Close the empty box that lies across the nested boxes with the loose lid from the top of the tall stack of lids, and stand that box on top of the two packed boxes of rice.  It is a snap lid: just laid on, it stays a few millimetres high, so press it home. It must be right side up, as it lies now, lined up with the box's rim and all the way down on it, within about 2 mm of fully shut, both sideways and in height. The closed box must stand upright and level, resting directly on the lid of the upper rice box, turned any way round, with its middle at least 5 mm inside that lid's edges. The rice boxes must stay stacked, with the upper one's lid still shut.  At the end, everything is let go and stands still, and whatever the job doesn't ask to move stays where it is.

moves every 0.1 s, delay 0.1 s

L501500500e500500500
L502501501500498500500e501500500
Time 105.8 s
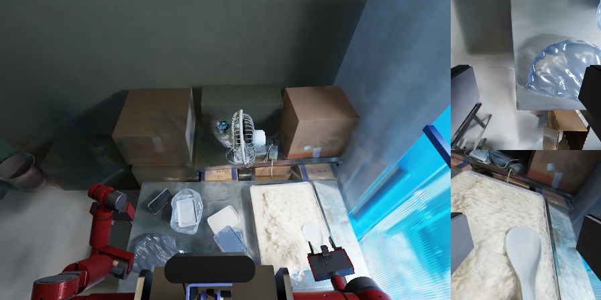C551 R603766337500539592595470513078e603731204 L385762356499600502600501499078e384741311

L504503501500495500500e503501499
L507505501500493500500e504502499
L510506502500492501500e506502499
L512507503499490501500e507502499
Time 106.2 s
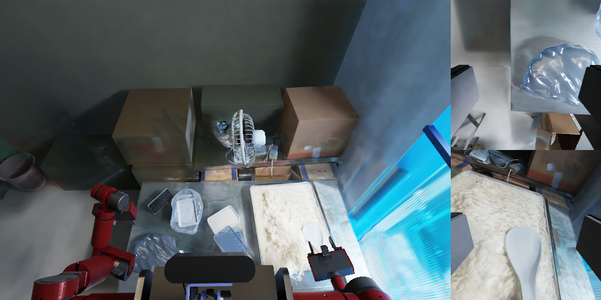C551 R603766337500539592595470513078e603731204 L388763357498600502600502510078e385742311

L514508503499488500500e508502499
L516509503500487500500e509503498
L518510503501486501500e510504497
L519511503501484501500e511504497
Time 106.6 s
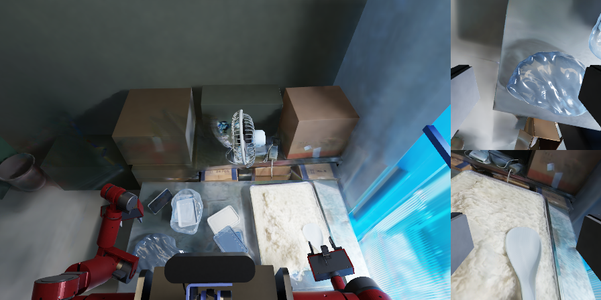C551 R603766337500539592595470513078e603731204 L394767359497600502595502530078e389743310

L521512503500483501500e512503497
L523511502501483501500e513503497
L524511502502482501500e513503497
L525512502502481500500e514503497
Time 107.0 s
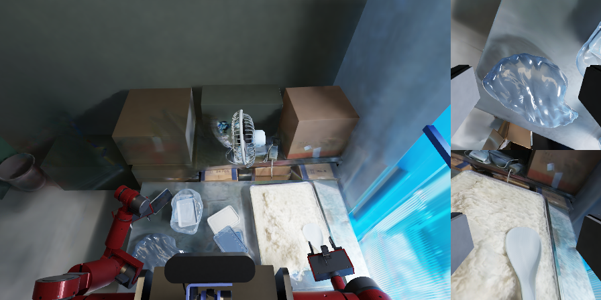C551 R603766337500539592595470513078e603731204 L404772360495600503583503556078e394744309

L526511502502481500500e514502497
L528510502502481500500e515502497
L528510502503481500500e515502496
L528509501504481500500e514502496
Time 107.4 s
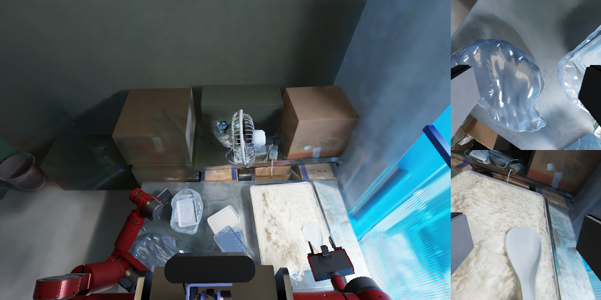C551 R603766337500539592595470513078e603731204 L415777362494600506562500578078e400745307

L529509501504481500500e515502495
L529508501504481499500e515501496
L529506500504482498500e514501495
L529505500505483498500e514501495
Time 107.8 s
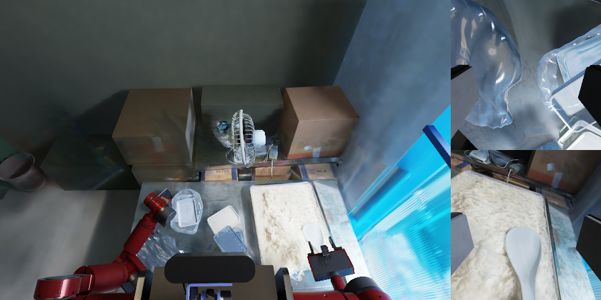C551 R603766337500539592595470513078e603731204 L429780363493599511533492594078e407746305

L528505499505483498500e513501495
L527504499505483498500e513500495
L526503499505485497500e513500496
L525502499504486497500e512500496
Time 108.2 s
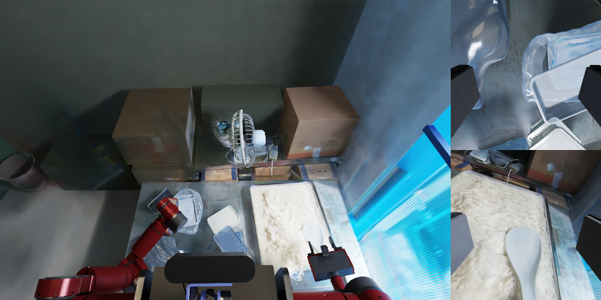C551 R603766337500539592595470513078e603731204 L439781363493598517511484598078e412746304

L523501499504487497500e511499497
L521500499504488497500e509499497
L519500499504489497500e509499497
L517500500503491497500e508499497
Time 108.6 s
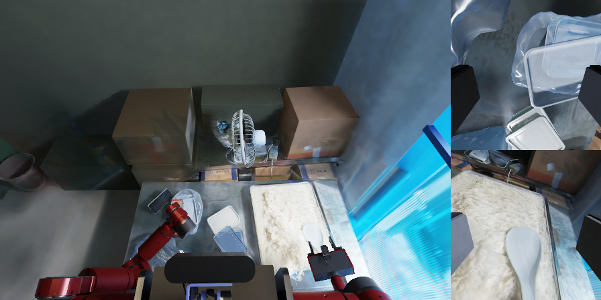C551 R603766337500539592595470513078e603731204 L448782363494597522491478597078e416746302

L514500499502493497500e506499497
L511499499502494498500e505500498
L508499499502496499500e503500498
L505500500e502500499
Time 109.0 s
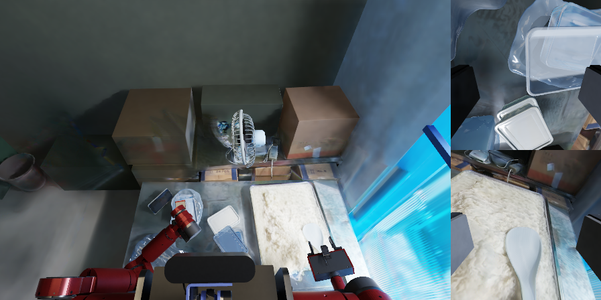C551 R603766337500539592595470513078e603731204 L453781363495597524481475595078e418745302

Le500500500
hold
hold
hold
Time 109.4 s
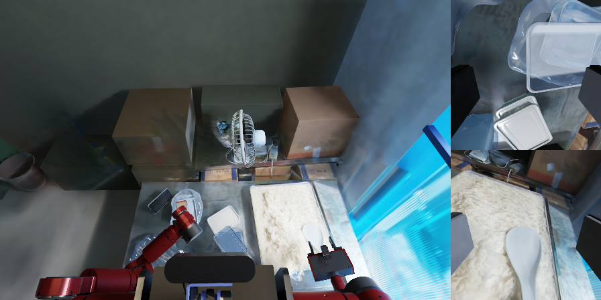C551 R603766337500539592595470513078e603731204 L454781363495597524481475595078e418745301

hold
L500505502500499500495
L501511503500499499495
L500509502500500500492
L499509502500500500492e508502492
L501512504500499500492e509502490
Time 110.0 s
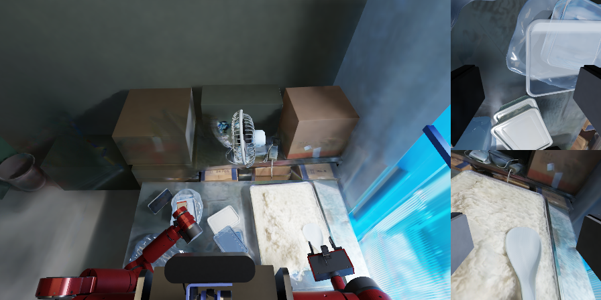C551 R603766337500539592595470513078e603731204 L454785365495597525480474595067e418746301

L502510500499499500492
L500509502500500500492
L500512503500500500492
L500509502500500500492
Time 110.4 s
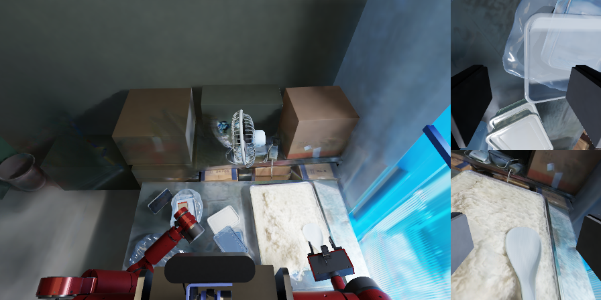C551 R603766337500539592595470513078e603731204 L454790365495597525480475595055e420747299

L500509502500500500492
L500513503500499500492e504501496
L499510502499499500492e505500495
L500509501499500500492
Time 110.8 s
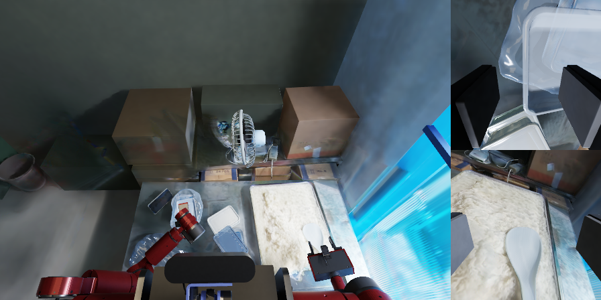C551 R603766337500539592595470513078e603731204 L454794366495597524479475595043e420747298

L500511503500500500492
L499509502500500500492
L499507501500500500492
L499508502500500500492
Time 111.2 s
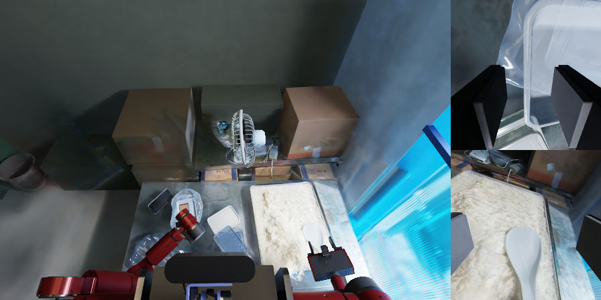C551 R603766337500539592595470513078e603731204 L454798368495597525479475594031e420747297

L499507501500500500492
L500505501500500500495
L500504501
L499502501
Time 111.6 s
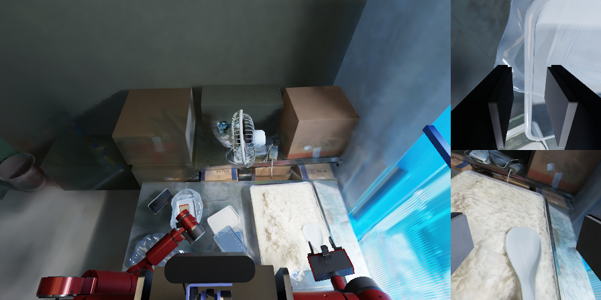C551 R603766337500539592595470513078e603731204 L454800368495597525479475595024e420747297

L499501500500500500495e505500497
L500500500500500500495e505500497
L502500499500500500492
L500500500500500500492
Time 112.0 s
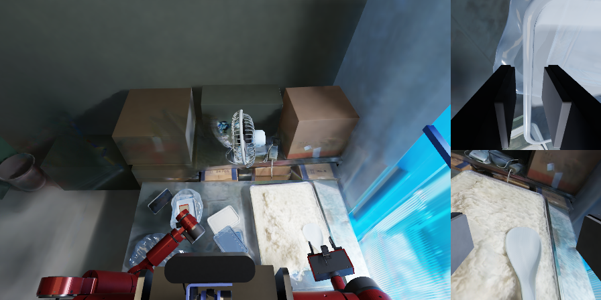C551 R603766337500539592595470513078e603731204 L454800368495597525479475594016e420747297

L500500500500500500493
L500500500500500500495
L500500500500500500495
L500500500500500500495
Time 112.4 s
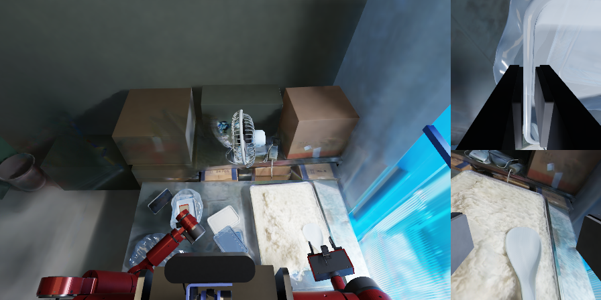C551 R603766337500539592595470513078e603731204 L454801368495597525479475594006e420747297

L500500500500500500495
L500500500500500500495
L500500500500500500495
L500496500500500500506
L500492500
L507486507
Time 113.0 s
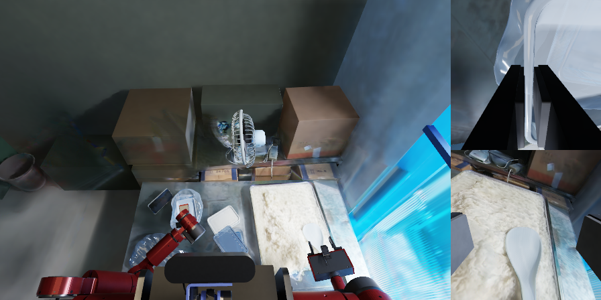C551 R603766337500539592595470513078e603731204 L454799368495597524479475594006e421746298

L515481515
L517478518
L517478518
L517479518
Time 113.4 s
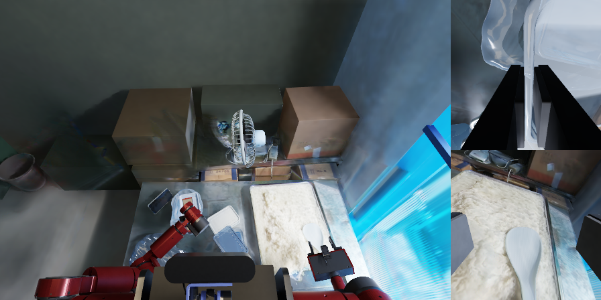C551 R603766337500539592595470513078e603731204 L460791374495597524479475595006e426740304

L517478518
L510486510
L503495503
hold
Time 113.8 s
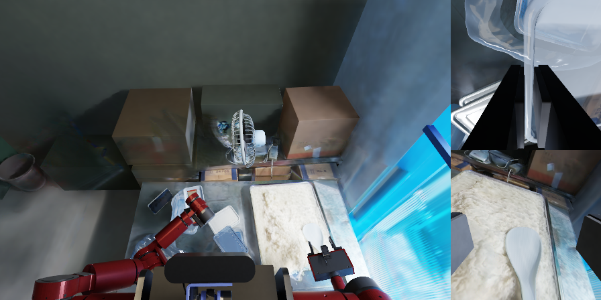C551 R603766337500539592595470513078e603731204 L464786379495597525479475594006e429734309

hold
L500500500500501500500e500499501
L502500500499504500500e500498502
L504501500499508501500e499497503
L506502501499511501500e499497504
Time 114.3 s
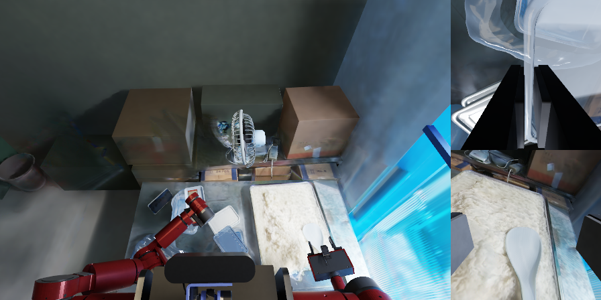C551 R603766337500539592595470513078e603731204 L466786379496597524485476596006e429733309

L507503501498515501500e498497505
L508503500498518501500e497496506
L509503500498520501500e497496506
L510504500498522501500e497495507
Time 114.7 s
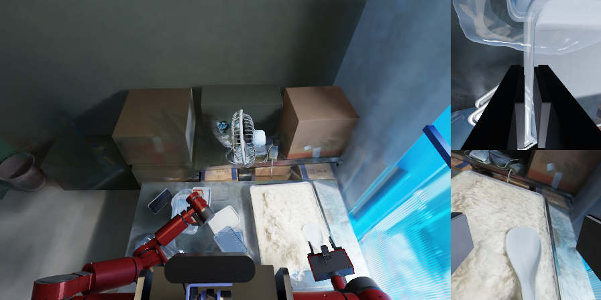C551 R603766337500539592595470513078e603731204 L469788379501598521512479597006e428732312

L510504500498524501500e496495508
L509504500498525501500e496494508
L509503500499525500500e496494508
L509503499499526500500e495494508
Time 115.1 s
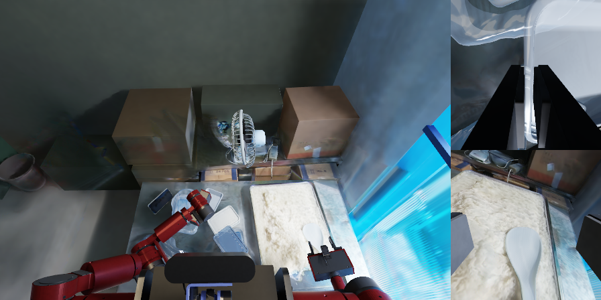C551 R603766337500539592595470513078e603731204 L474789378508598517548481586006e426729315

L509504499499526500500e495493509
L508503500499525499500e496493509
L506502499500525499500e495493508
L506501499500524499500e495494508
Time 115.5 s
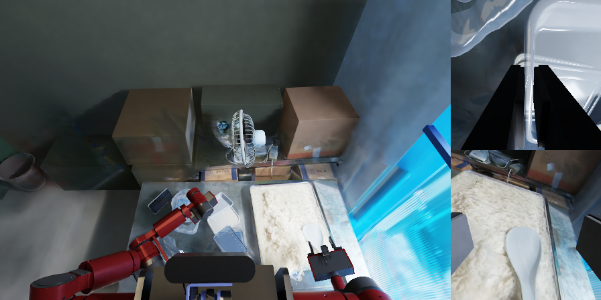C551 R603766337500539592595470513078e603731204 L478791377515598511577482561006e424727318

L505502500501523498500e496493507
L505501500501521498500e496494507
L504501500501519498500e497493507
L504500501501517498500e497494506
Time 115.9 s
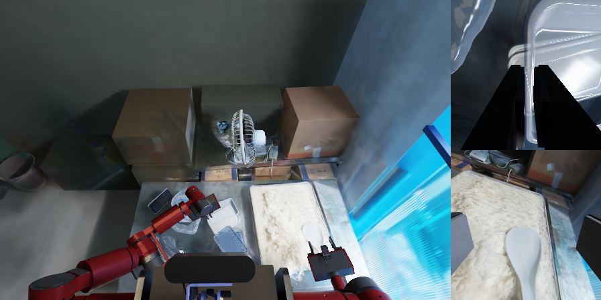C551 R603766337500539592595470513078e603731204 L481792377521598506592478532006e423724321

L503500500501515498500e497494505
L502499501501513498500e497496504
L501500501501510499500e497497503
L501500500501507499500e498498502
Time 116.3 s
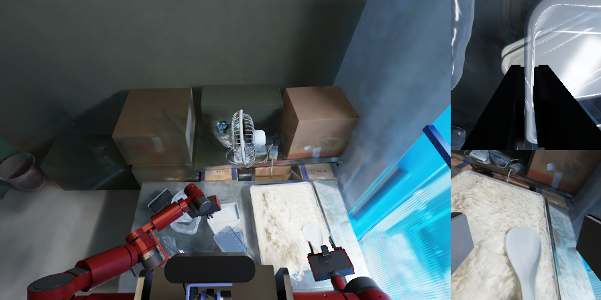C551 R603766337500539592595470513078e603731204 L482792377524597503596476513006e422722323

L500500500501504499500e498500501
Le499500501
hold
hold
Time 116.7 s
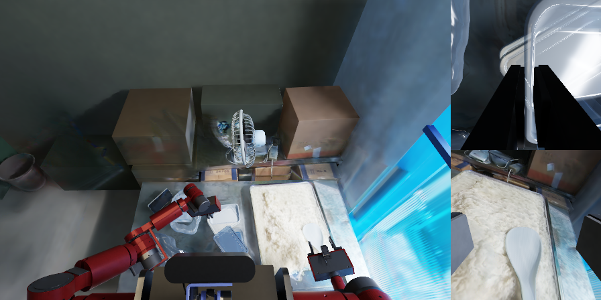C551 R603766337500539592595470513078e603731204 L482792377525597503596475510006e421722323

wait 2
L500504500
L500509500
L500511500
L500511500
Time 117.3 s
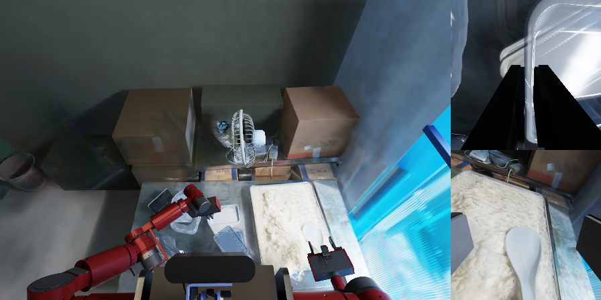C551 R603766337500539592595470513078e603731204 L482795377525597503596475510006e421722323

L500509500
L500507500
L500505500
L500504500e499495504
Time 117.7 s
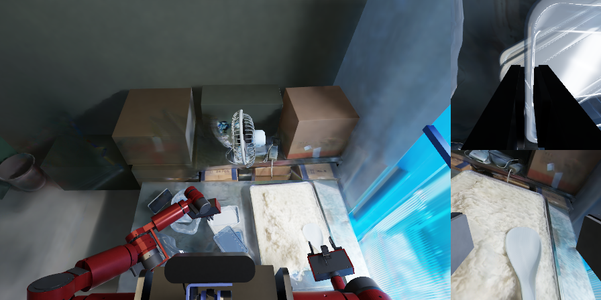C551 R603766337500539592595470513078e603731204 L482798377525597503596475510006e422722323

L500503500e498494505
L498502501
L499501500500500501514
L500501500500500501513
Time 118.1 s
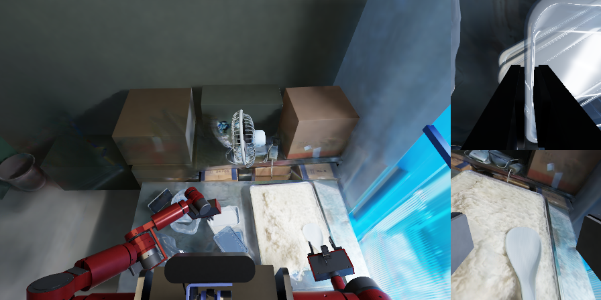C551 R603766337500539592595470513078e603731204 L482799377525597502596475510015e421721324

hold
hold
hold
hold
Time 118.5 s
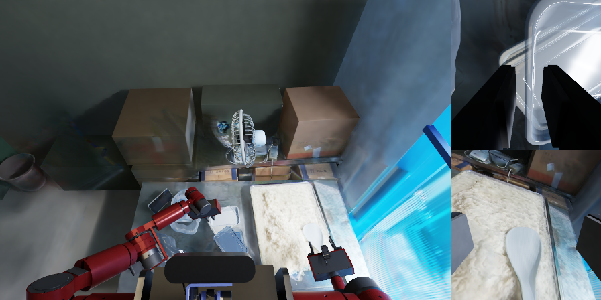C551 R603766337500539592595470513078e603731204 L482799377525597503596475509019e421721324

L498495500
L497490500
L496486500
L496482500
L496474500500500500528
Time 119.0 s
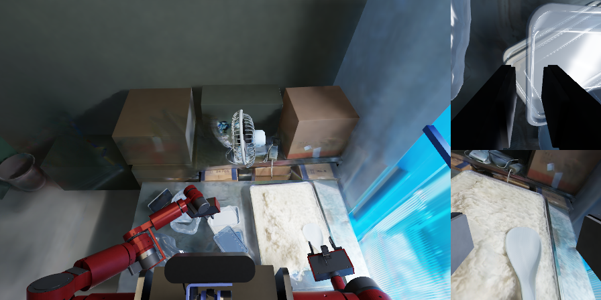C551 R603766337500539592595470513078e603731204 L481793377524597502596475510019e419721325

L496468500500500500528
L498465501500500499540
L500464502501500499531
L501478502501500500515
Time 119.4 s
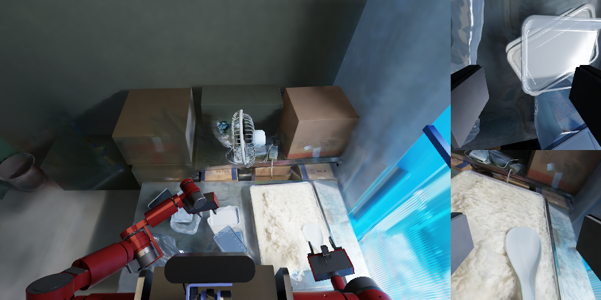C551 R603766337500539592595470513078e603731204 L480778376525597502596475509077e417720326

L501494501
hold
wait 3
L502503497499501498500e498503499
L508509489497502491500e491514495
